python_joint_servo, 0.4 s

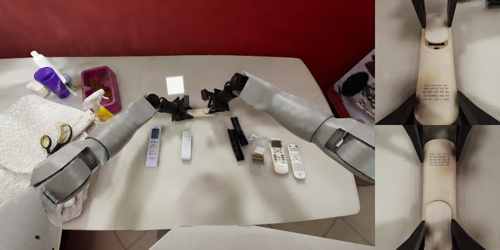R joints -45 -29 70 65 -5 -16 57, 614 -52 43, -4 48 -87, 100 6 -1, 28. L joints 36 28 -61 -55 19 -10 51, 610 43 12, 7 -82 -57, -100 -5 -5, 44. Torso joints -178. Base. Head 0 64. Camera 161 58 811, 43 0 -90, 0 -100 0
right.servo_j([-0.789, -0.506, 1.219, 1.128, -0.086, -0.274, 1.000])
right.gripper.move(0.028)
left.servo_j([0.621, 0.481, -1.071, -0.964, 0.325, -0.172, 0.884])
left.gripper.move(0.044)
torso.move(-0.178)
base.move(0.000, 0.000, 0.000)
head.move(0.000, 1.125)

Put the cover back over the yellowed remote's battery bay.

right.servo_j([-0.788, -0.500, 1.219, 1.116, -0.086, -0.262, 0.996])
right.gripper.move(0.017)
left.gripper.move(0.000)
head.move(0.000, 1.127)
